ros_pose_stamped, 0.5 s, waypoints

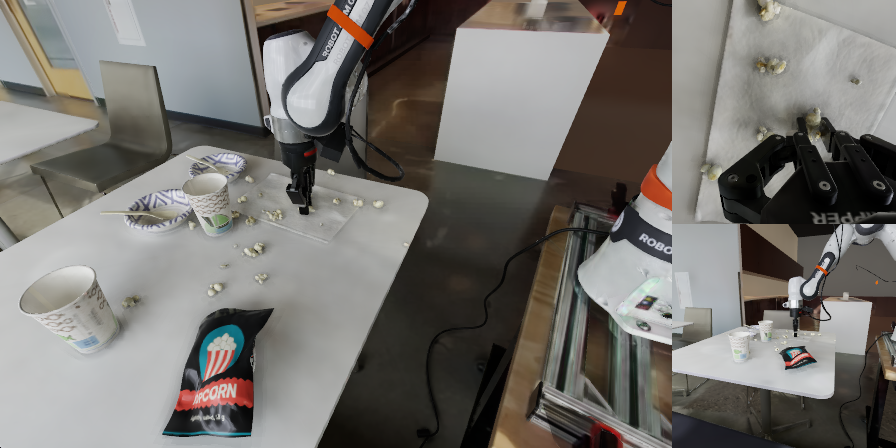R 590 69 17, -2 0 -100, -38 93 1, 23. Camera 173 530 447, 46 -64 -62, -82 -57 -3
pose: {position: {x: 0.5898, y: 0.0688, z: 0.0167}, orientation: {x: 0.193, y: -0.981, z: -0.003, w: 0.011}}
gripper: {position: 0.0226}

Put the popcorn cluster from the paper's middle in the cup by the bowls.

pose: {position: {x: 0.5923, y: 0.0702, z: 0.0157}, orientation: {x: 0.197, y: -0.980, z: -0.001, w: 0.004}}
gripper: {position: 0.0208}
